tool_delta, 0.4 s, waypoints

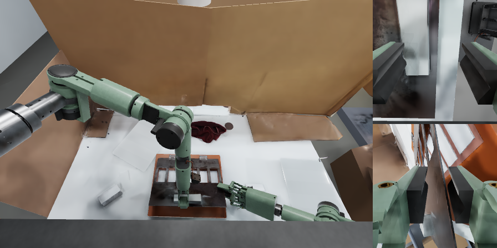R 144 712 232, -79 40 46, 18 87 -45, 19. L -6 648 185, 1 95 -31, 0 -31 -95, 50. Base. Head 0 52. Camera 783, 0 78 62, 100 0 0

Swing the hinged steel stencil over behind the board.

R501485498500500509499 L433577475500499500501 B500500500 E500499
